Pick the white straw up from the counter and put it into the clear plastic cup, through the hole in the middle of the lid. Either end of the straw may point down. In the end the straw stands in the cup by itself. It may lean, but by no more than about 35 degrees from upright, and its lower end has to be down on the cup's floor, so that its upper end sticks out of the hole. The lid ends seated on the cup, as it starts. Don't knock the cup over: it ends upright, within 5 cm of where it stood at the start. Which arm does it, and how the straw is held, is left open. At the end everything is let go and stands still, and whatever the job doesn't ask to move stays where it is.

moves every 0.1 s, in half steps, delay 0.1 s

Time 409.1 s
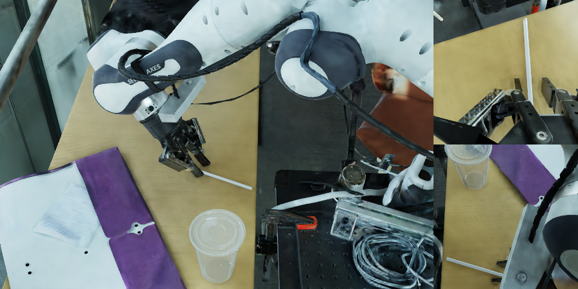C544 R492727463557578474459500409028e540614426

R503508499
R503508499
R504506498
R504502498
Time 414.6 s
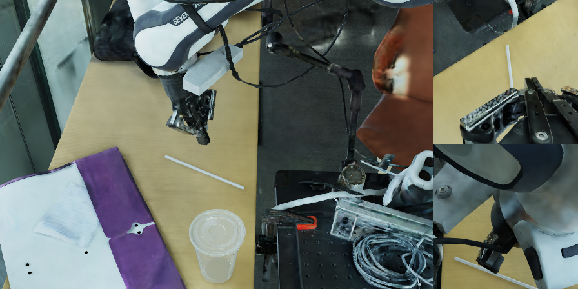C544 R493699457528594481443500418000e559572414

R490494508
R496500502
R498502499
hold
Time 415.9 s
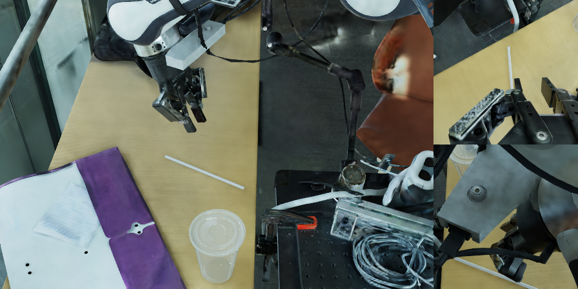C544 R489692461537589475446499416029e554580418

R479586539491494480500
R482572529493494484500
R483554525496496488500
R486534522498496492500
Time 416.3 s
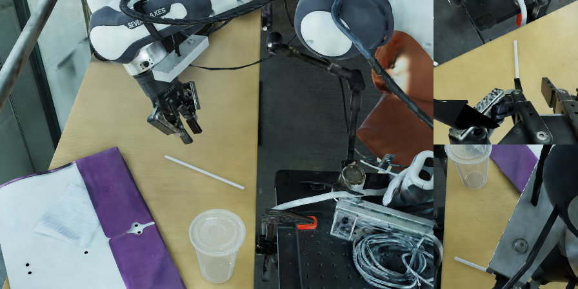C544 R487704464547584472449500414029e545596423

R492524521497498493500
R495520520499498494500
R497520520499498494500
R498522518
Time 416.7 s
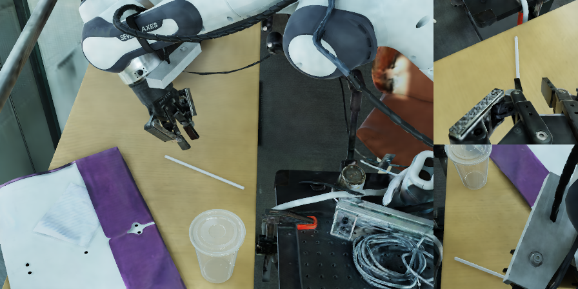C544 R486708465551581471450500413029e542605425

R498524518499498494500
R498524518
R500520519
R500514519
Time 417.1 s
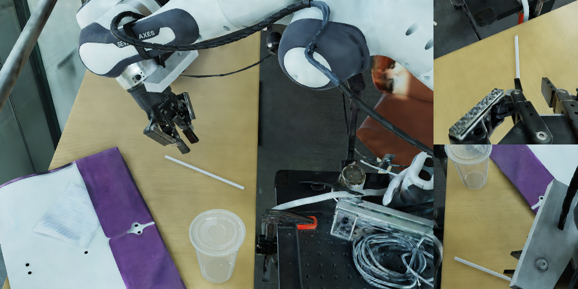C544 R485711465553579470451500413029e541610426

R500508519
R501502517e503516511
R501500517
R504502517
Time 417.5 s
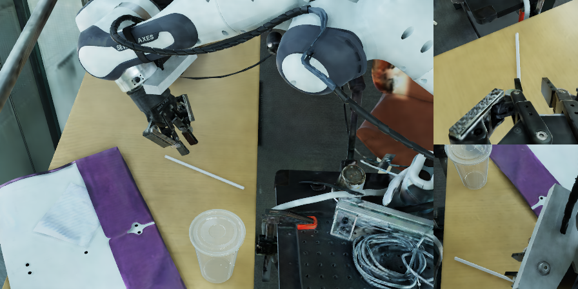C544 R485712465553579470451500413029e541613427

R505502515
R504504512
R503502507
hold
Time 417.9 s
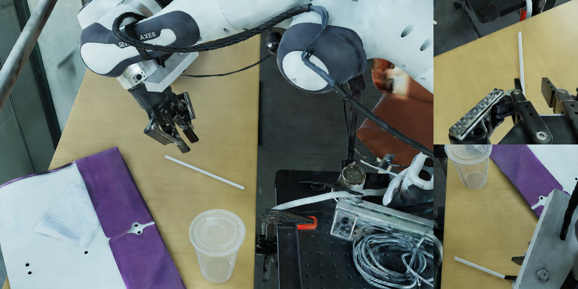C544 R485712467553579470451499413029e541613428

hold
hold
hold
hold
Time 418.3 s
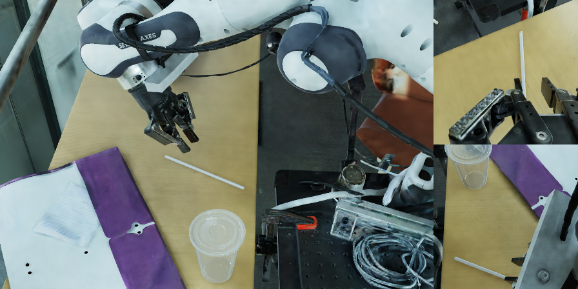C544 R485713467553579470451500413029e541614428

hold
R505524496
R510546495
R511550493
R511558493
R511554493
R510546492
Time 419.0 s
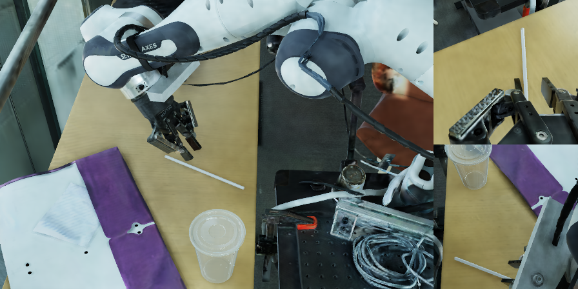C544 R487719466554579470452500413029e541616428

R509538494
R509530494
R506526494
R506524494
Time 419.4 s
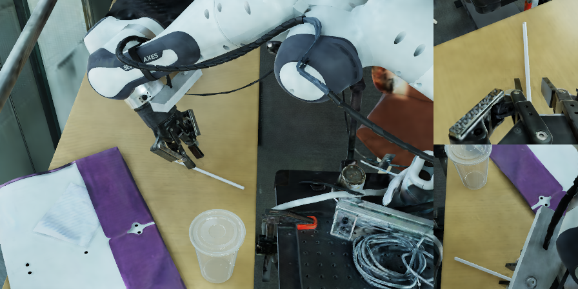C544 R488724466554579470452500412029e541618428

R506524494
R506520494
R503520495
R503518495
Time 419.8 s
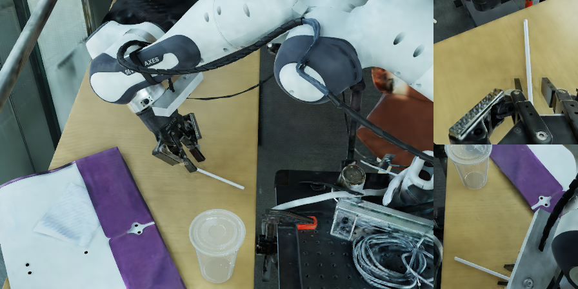C544 R489726466554579470452500412029e541618428

R502516497
R502512497
R502510497
R499508497
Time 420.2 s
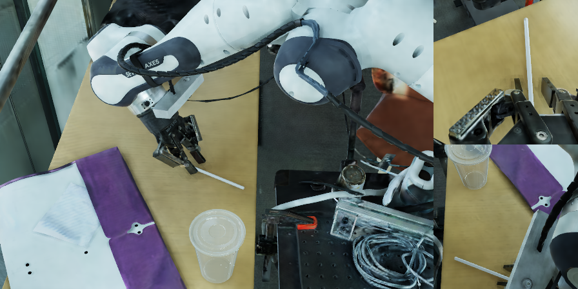C544 R489727465554578470452500412029e541619428

R499508497
R502506497
R503502495
R503502495
